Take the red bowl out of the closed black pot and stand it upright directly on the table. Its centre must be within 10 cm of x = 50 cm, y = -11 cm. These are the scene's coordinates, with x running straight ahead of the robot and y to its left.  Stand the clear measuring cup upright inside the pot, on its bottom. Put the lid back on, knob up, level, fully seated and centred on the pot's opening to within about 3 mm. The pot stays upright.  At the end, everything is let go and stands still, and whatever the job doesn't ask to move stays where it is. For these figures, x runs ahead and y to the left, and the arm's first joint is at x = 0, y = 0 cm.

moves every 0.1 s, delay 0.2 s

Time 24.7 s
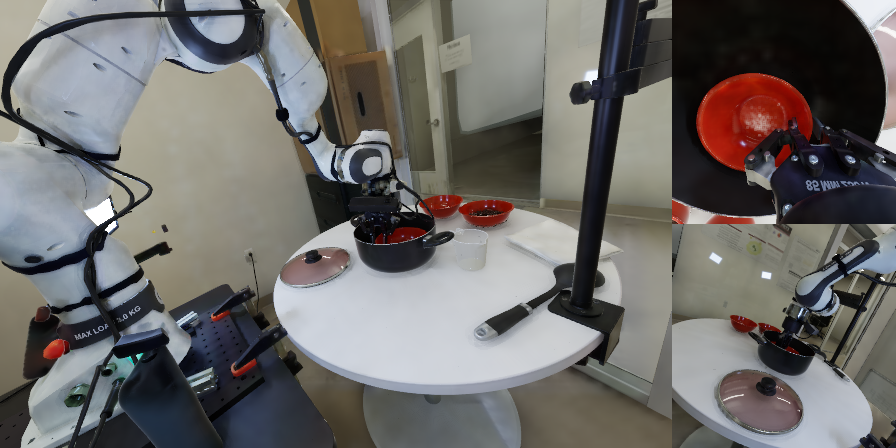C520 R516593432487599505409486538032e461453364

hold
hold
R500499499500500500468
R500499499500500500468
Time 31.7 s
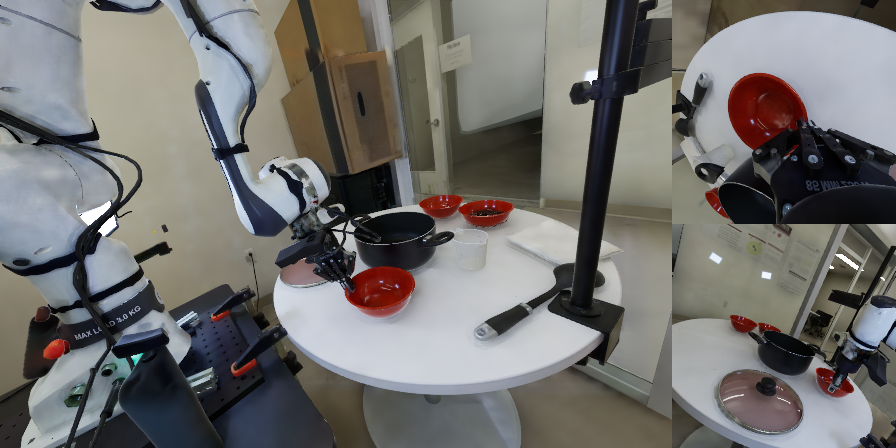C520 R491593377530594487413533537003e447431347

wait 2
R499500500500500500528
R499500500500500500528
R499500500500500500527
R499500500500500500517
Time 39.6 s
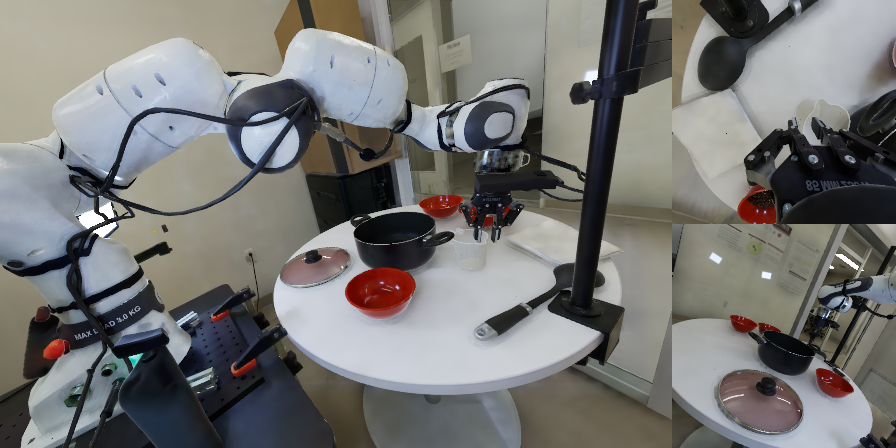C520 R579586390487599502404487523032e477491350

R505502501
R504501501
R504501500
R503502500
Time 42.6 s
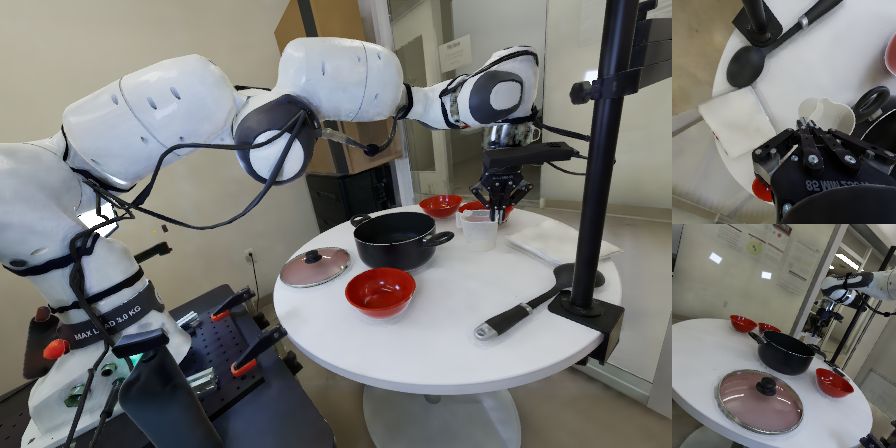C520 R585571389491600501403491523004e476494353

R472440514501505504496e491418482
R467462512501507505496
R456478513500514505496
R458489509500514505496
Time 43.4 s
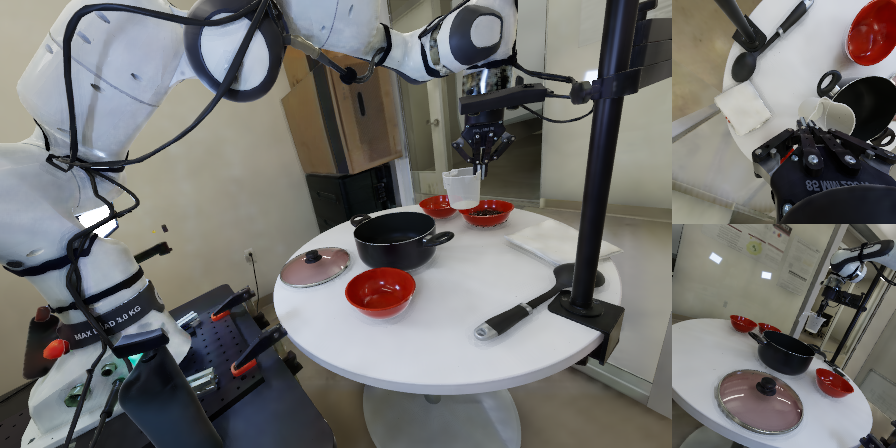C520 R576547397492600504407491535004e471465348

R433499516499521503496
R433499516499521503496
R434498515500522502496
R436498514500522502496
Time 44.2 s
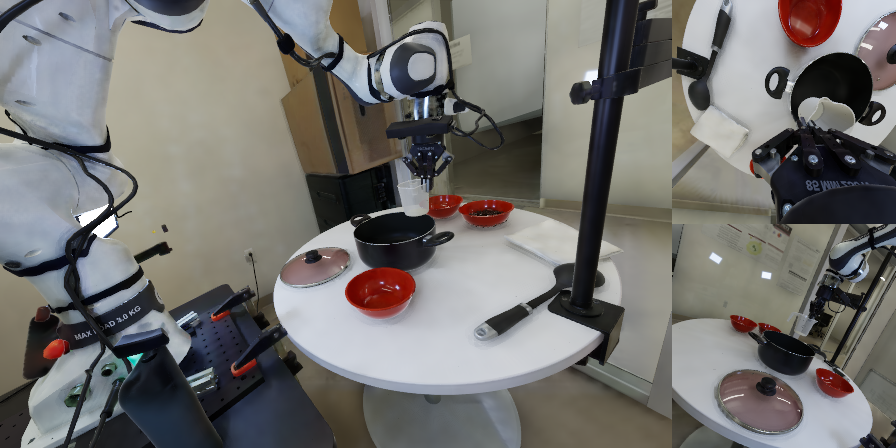C520 R548551410492599508426489566004e458442346

R458516509500516501496
R468526506500511500496
R475534504500508500496
R483541502499506500496
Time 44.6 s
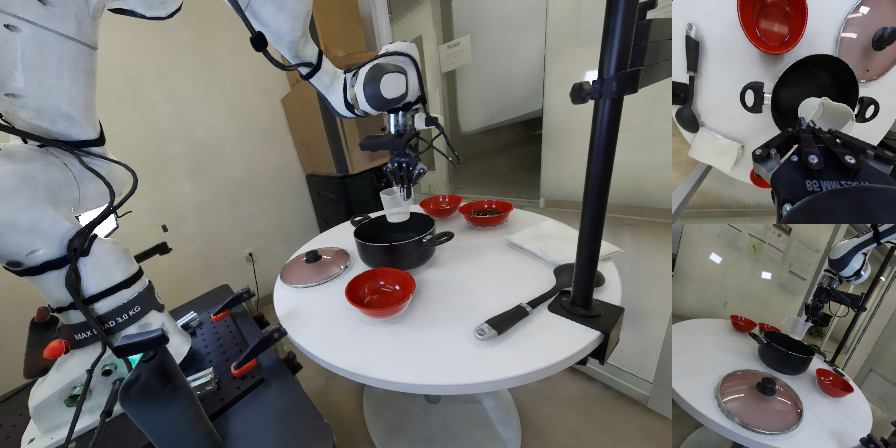C520 R537556414493599509436488576004e454438347

R490545502499505501496
R495545502499504500496
R499536502499503500496
R500531502499503499496
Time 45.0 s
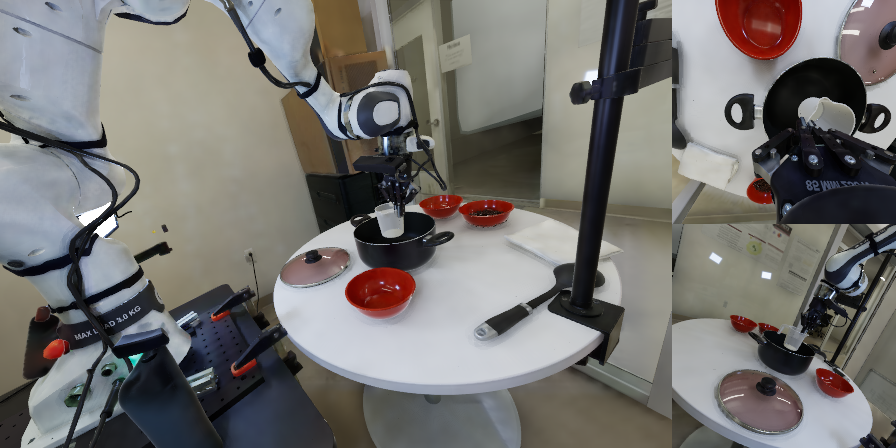C520 R532567414492599510438488578004e455439348

R501526503499503499496
R502522503499503499496
R501519503498503499496
R502516504498503499496
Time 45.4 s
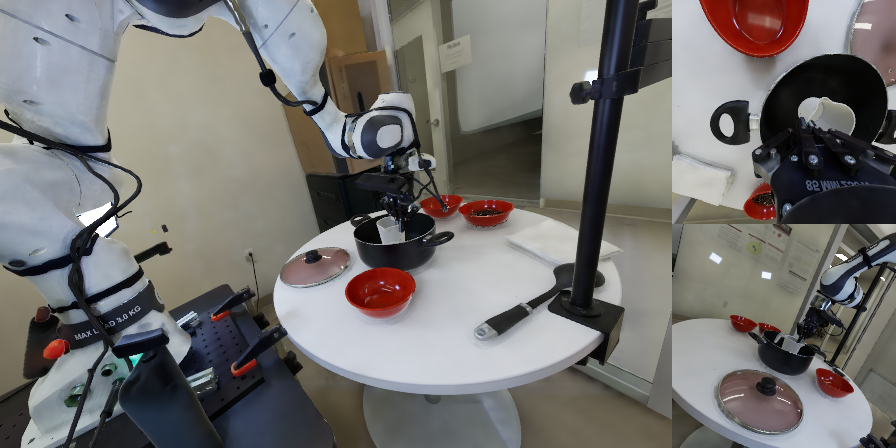C520 R532578413492599510439487578004e460444350

R502513504498502499496
R503511505
R504510504
R504510504499503499496
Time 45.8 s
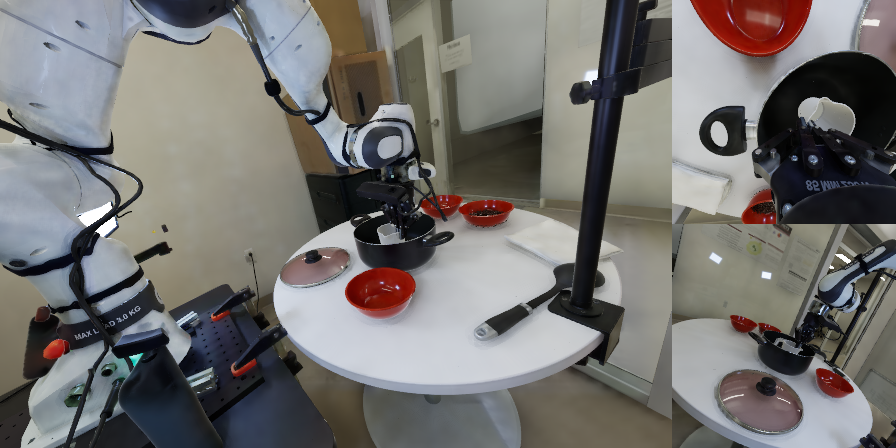C520 R531582413492599510439487578004e461446350

R505511504499503499496
R504508504498503500496
R504505504498503500496
R504502504498502499496
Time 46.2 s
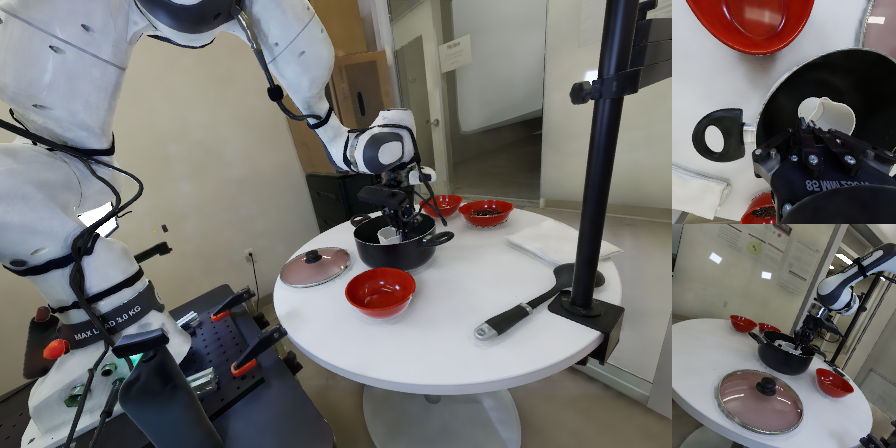C520 R531586413492599510439487578004e462448351

R504501504498502499496
R503500504498502499496
R503500504498503499496
R503500503
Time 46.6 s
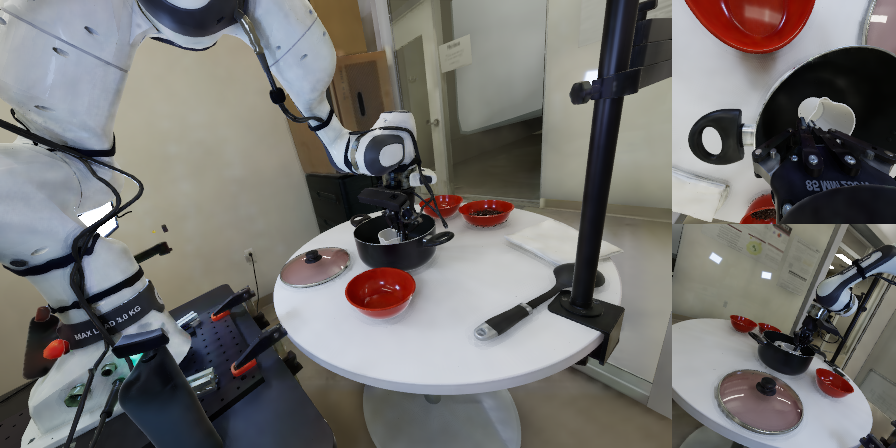C520 R532586413492599510439487578004e463449351

R502501502
hold
hold
hold
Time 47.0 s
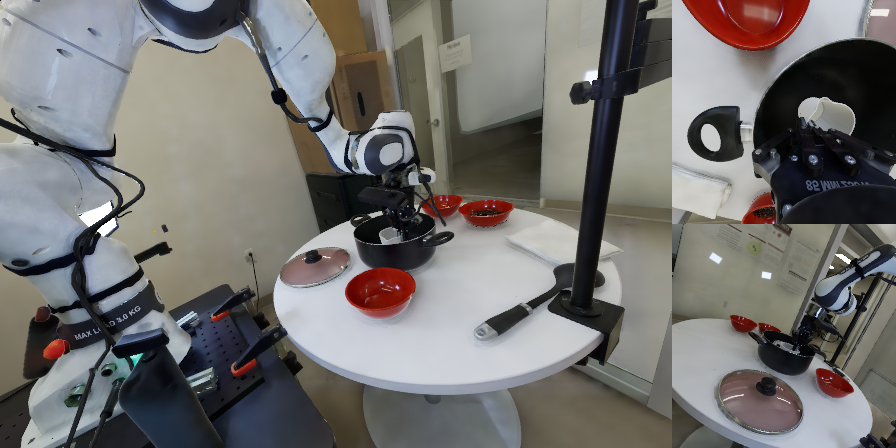C520 R532586415493599509440489580004e462449352

hold
R498500499
R498500499
R498500499
R498500499
R498500499
R498500499
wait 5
R499500499500500501527
R499500499500500501527
R499499500500500500526
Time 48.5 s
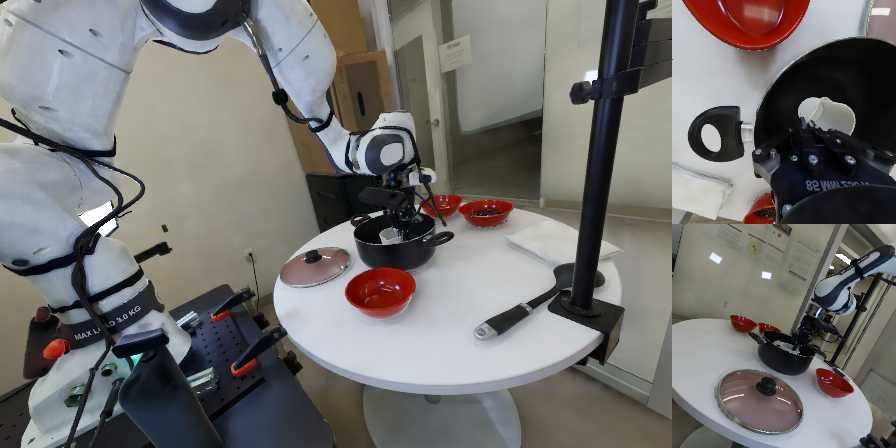C520 R532586414493599509441489580006e463449352

R502499501501500500516
R502498502501500499507
R502498502
R502498502
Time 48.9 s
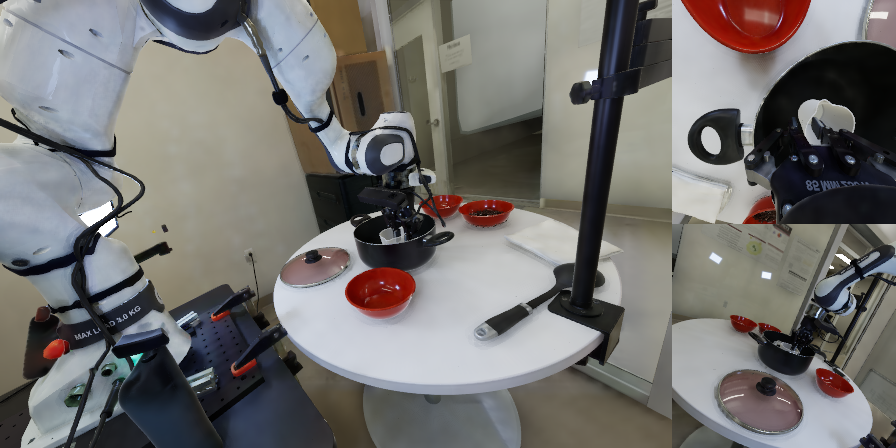C520 R532586414492599508441489580032e463449352

R502498502
R502498502
R502499502
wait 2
R500478500
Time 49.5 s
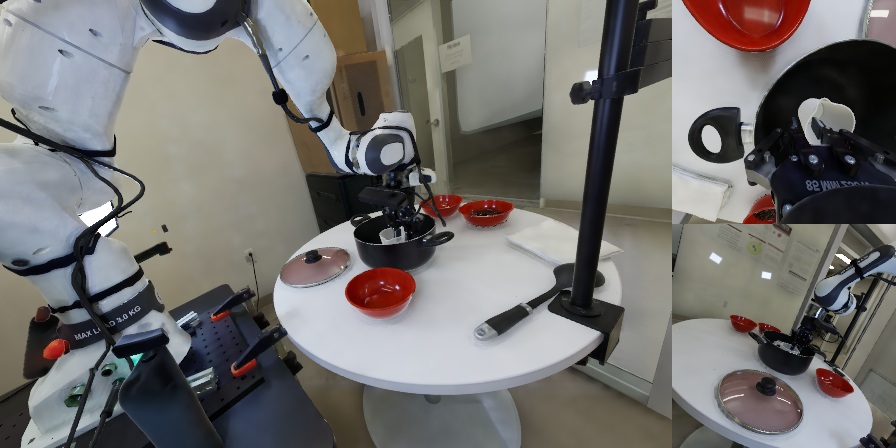C520 R532586414493599508441489580032e463449352

R499456500
R492438500
R483427499
R465443502498500502510
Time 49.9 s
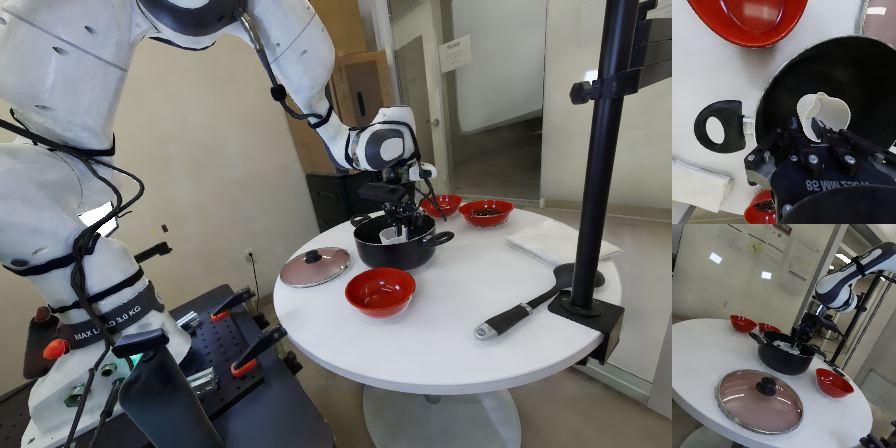C520 R534579416495599510440489579032e460446351

R450464504497500502510
R442484504497501501508
R438497505497501501509
R440501506497502500509
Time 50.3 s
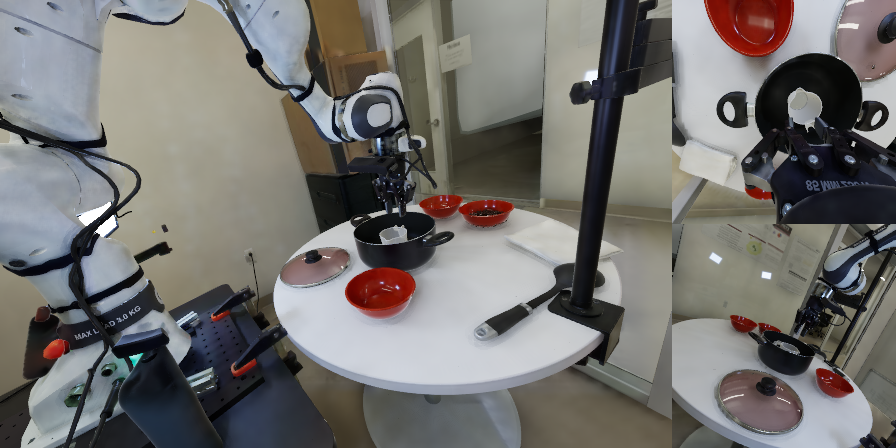C520 R527564418495600508439491578042e452436350

R443501507497502499506
R445500507497502498508
R447500507497502498508
R448499506497502497507
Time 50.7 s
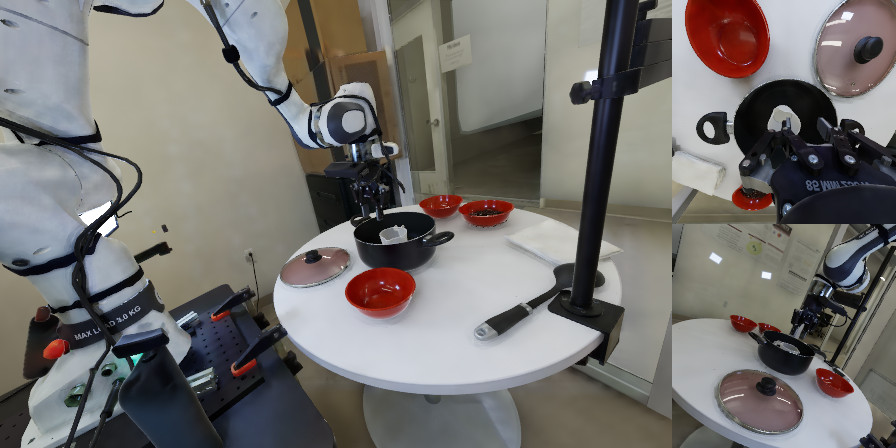C520 R511566422495600506439492579052e446431352

R449500505497502497508
R450501505497502497508
R451502504496502497506
R452505505496501496507
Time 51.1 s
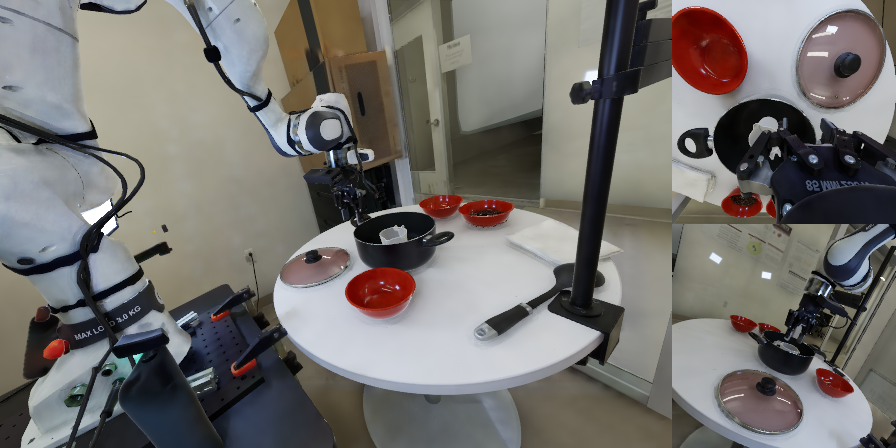C520 R496567426496600504439494579068e440428355

R453507506497501496507
R454509506497501496507
R455512505498502497500
R457515505499502498500
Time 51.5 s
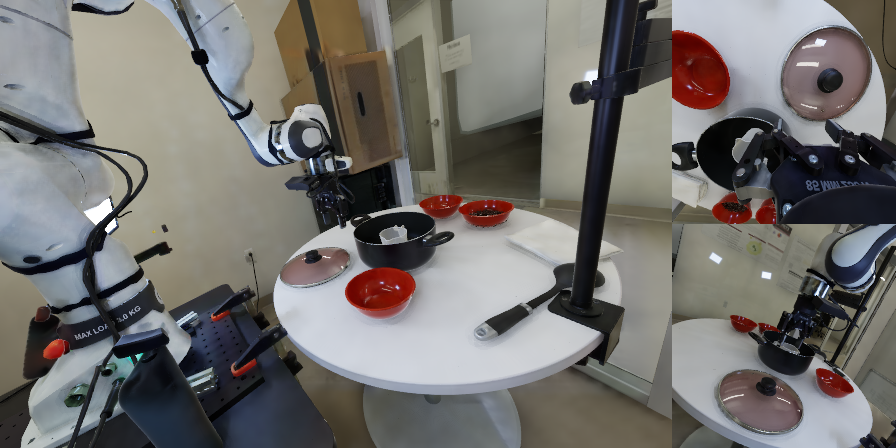C520 R482570430497600501439497579075e436426357

R462516504
R474512501
R479512501
R484513501
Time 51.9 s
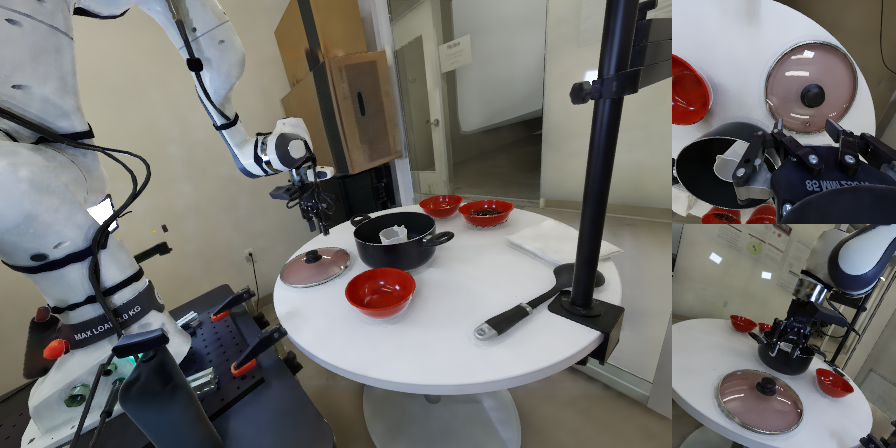C520 R469575432498600501439498579075e433426360

R485514502
R486514502
R488513502
R491511501
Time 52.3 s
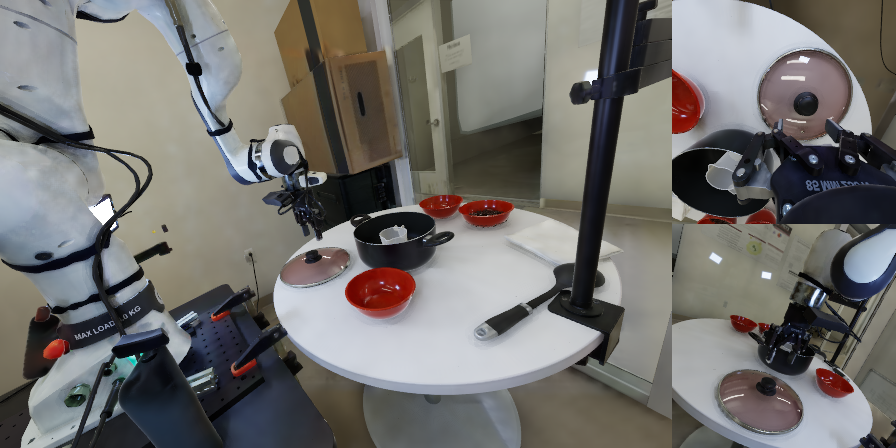C520 R464578433499600501439499579075e433427362

R493510501
R493509501
R493509501
R493509501
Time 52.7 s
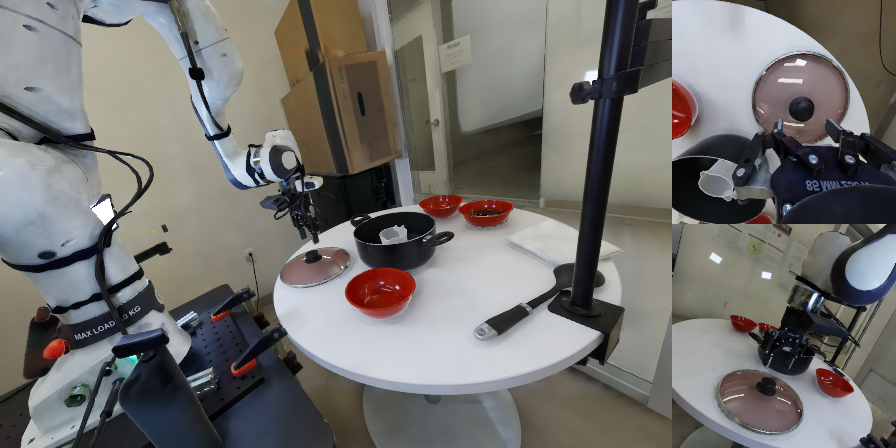C520 R461580434498600501439499579075e433428364

R495507500
R498506499
R500504498
R501504498
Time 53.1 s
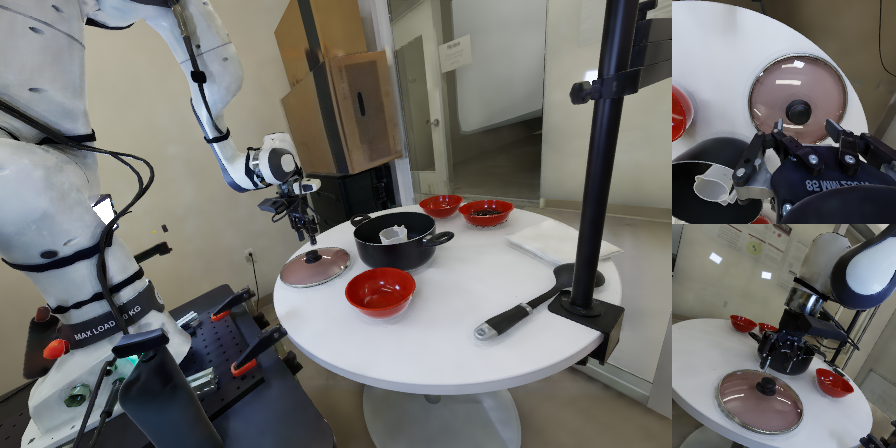C520 R459581435498600501439499579075e433428365

R501503498
R500503498
R500503499
R500502499
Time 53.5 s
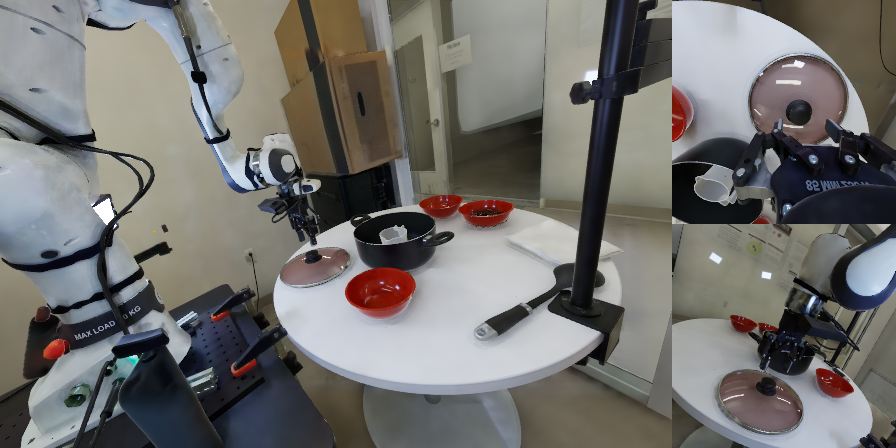C520 R459581434499600501440499580075e433428365

hold
hold
hold
hold
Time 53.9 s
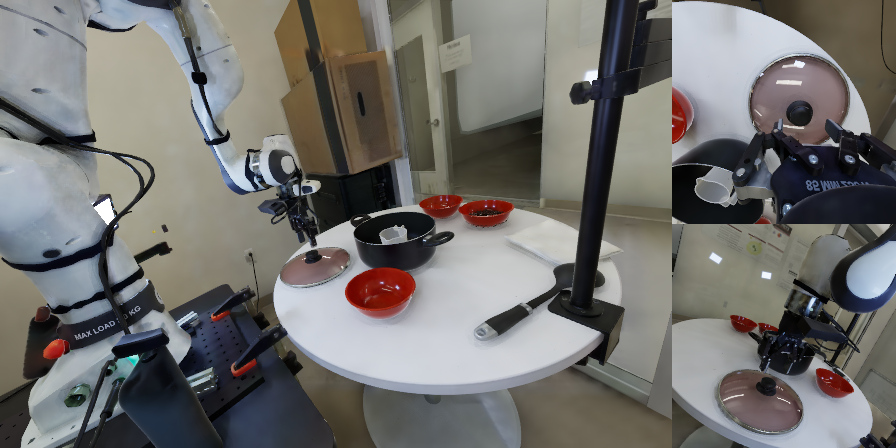C520 R459582434499600500440499580075e433429366

hold
R500507500
R500514500
R499518500
R499519501
R500517502
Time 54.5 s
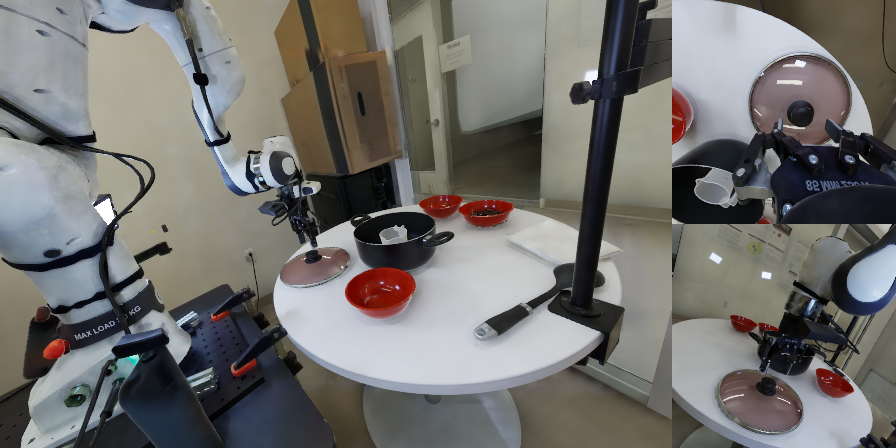C520 R459584434500600500440500580075e434430367

R501514504
R503512505
R503511505
R504511505
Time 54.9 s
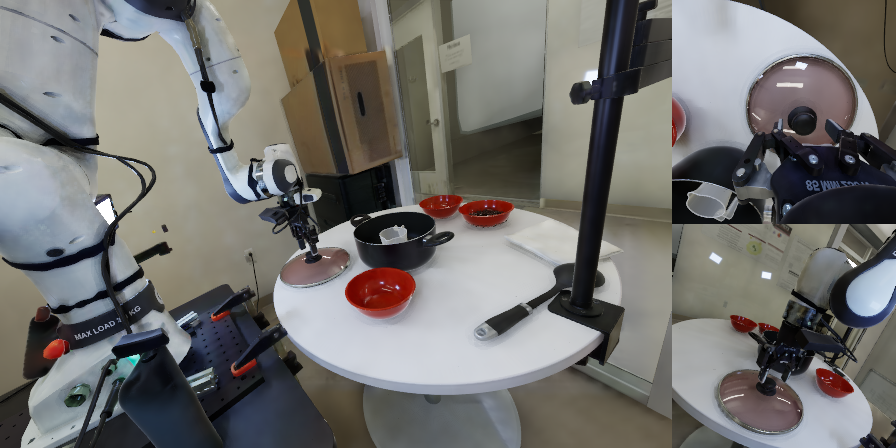C520 R458589433499600500440499580075e436432369

R504509505
R504506505
R503503505
R503501505
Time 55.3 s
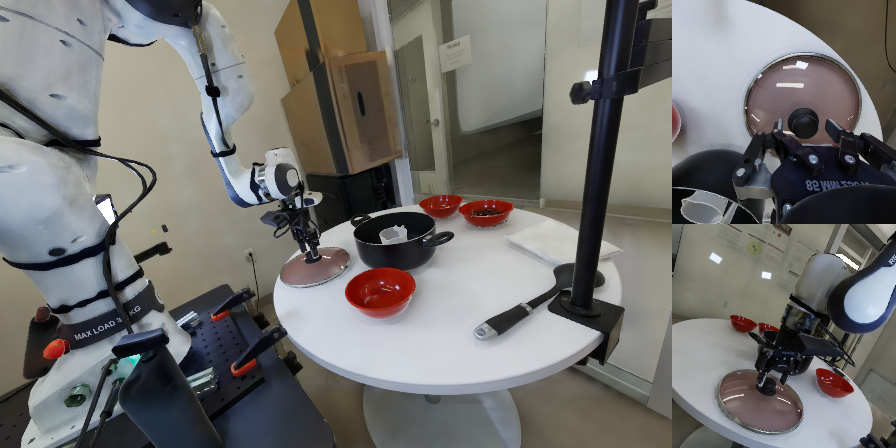C520 R458591433499600500440499580075e437434371

R503501504
R503501503
R502501502
hold
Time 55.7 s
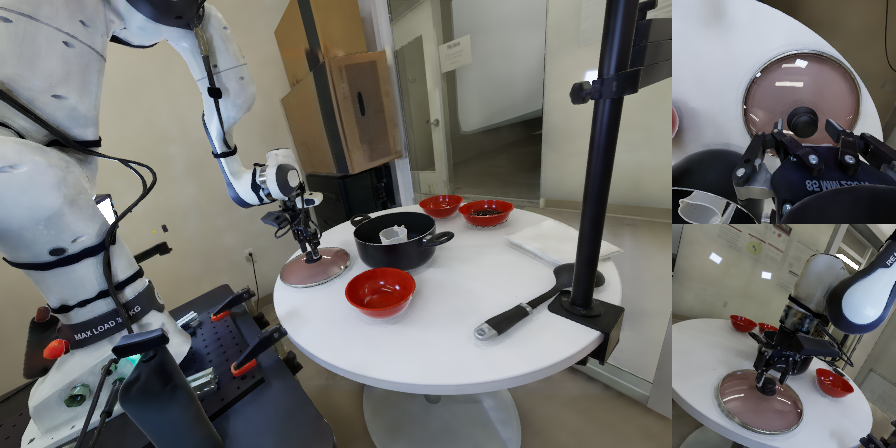C520 R459591434499600501440499580075e437434371

hold
hold
hold
hold
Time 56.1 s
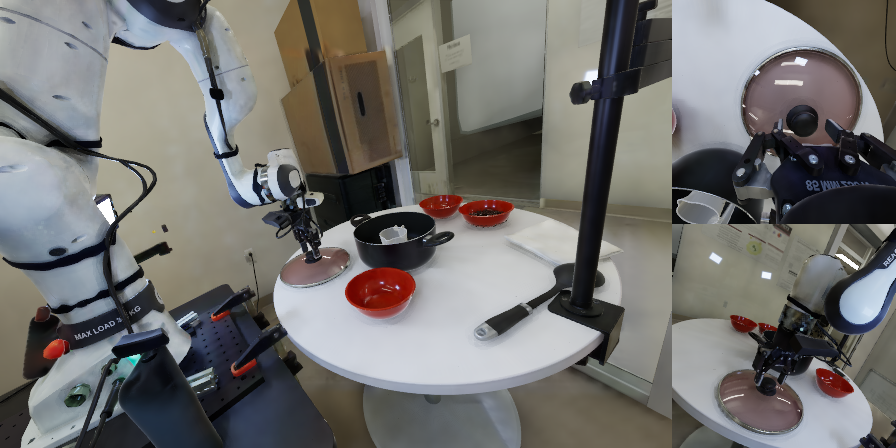C520 R459592434499600501440499580075e437435372

R500499498499500500460
R500499498499500500460
R500499499499500500460
R500499500499500500460
R500499500500500500460
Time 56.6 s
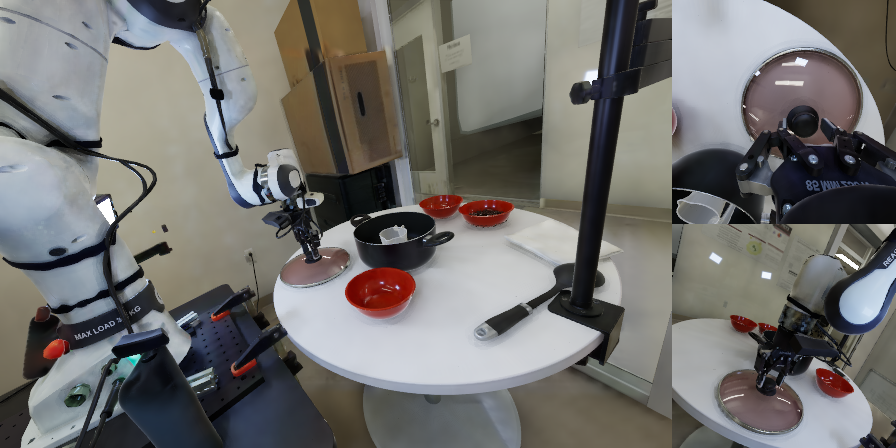C520 R459592434499600500440499580057e437435372

R500499500500500500460
R500499499500500500460
R500499499500500500460
hold
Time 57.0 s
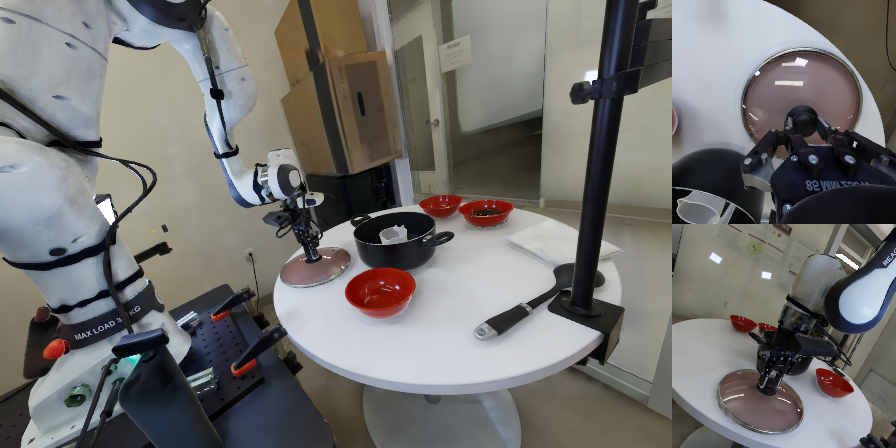C520 R459592434499600500440500580045e437434371

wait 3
R500477499
R500454499
R500432500
R501416500
R500409497
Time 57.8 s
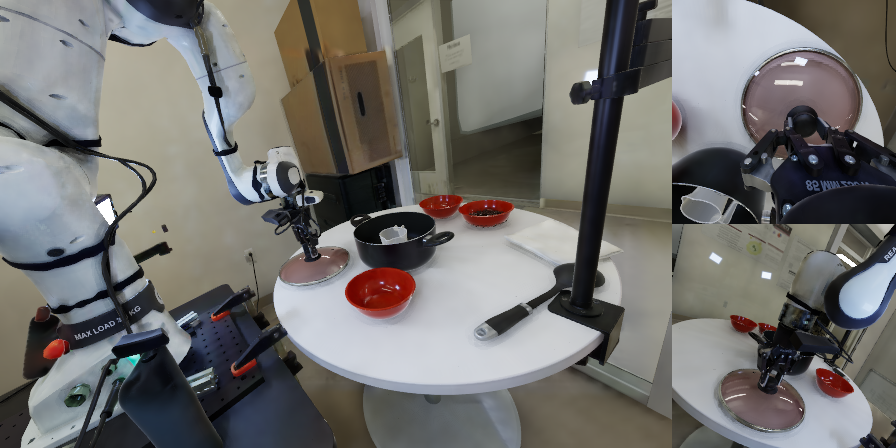C520 R459588434498600499441500581045e436432369

R499408493501498498490
R510420489501498498490
R522431487501497498490
R535455487502498499490
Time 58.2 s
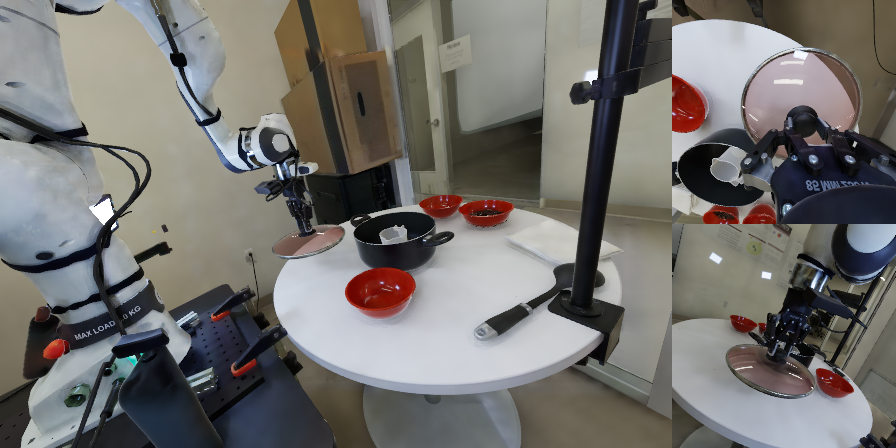C520 R460563436498600498442500581045e424421358

R544475489502498500490
R548489493503498501490
R551496497503498501490
R553499500503497501490
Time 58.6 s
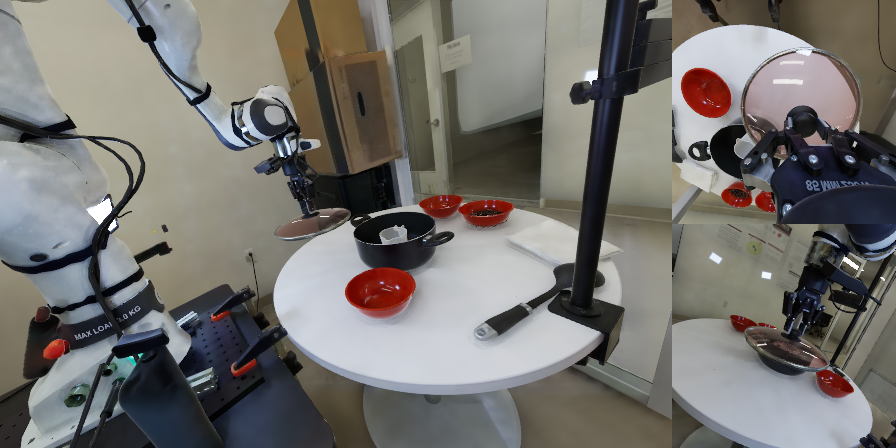C520 R469553431501600497442503581045e417418353

R554500502502497501490
R541499505502497501490
R542499505502497501490
R545499504502497500490
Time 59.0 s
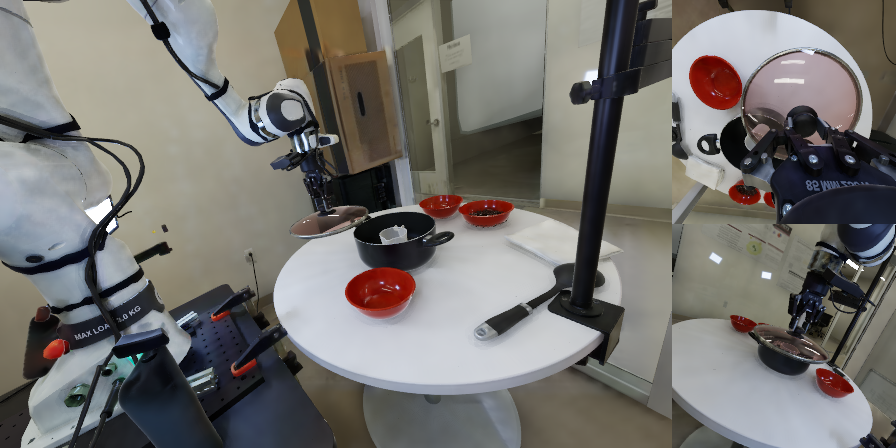C520 R484553428500600498442501582045e423420353

R551498502502496500490
R556499501502497500490
R559499500502497500490
R559500500502497500490
